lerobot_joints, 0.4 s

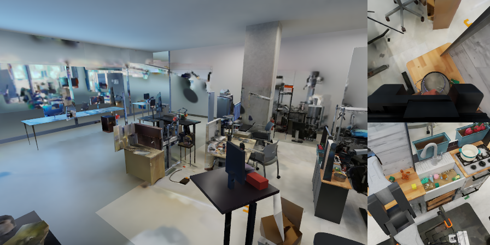R joints 12 155 138 -58 -22 -51, 531 142 311, 17 42 -89, 91 -41 -2, 36. Camera 1027 2990 1475, 56 -79 -25, -81 -58 0
{"j1.pos": 11.6, "j2.pos": 154.9, "j3.pos": 138.5, "j4.pos": -58.2, "j5.pos": -21.9, "j6.pos": -50.7, "grip.pos": 48}

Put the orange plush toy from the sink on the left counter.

{"j1.pos": 18.1, "j2.pos": 158.0, "j3.pos": 145.7, "j4.pos": -61.4, "j5.pos": -20.1, "j6.pos": -45.4, "grip.pos": 43}
